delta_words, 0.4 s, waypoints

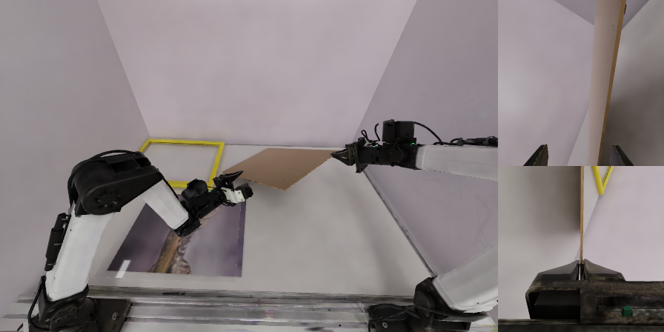R 316 397 524, -59 48 64, -32 -88 36, 2. L -16 468 466, 72 -3 70, 35 88 -32, 49. Camera 590, 1 66 76, 100 -1 0

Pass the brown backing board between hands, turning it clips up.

R right 1 away 1 cw 1 close 2 L right 12 down 23 away 15 tipnear 2 cw 2 tipleft 3 open 1
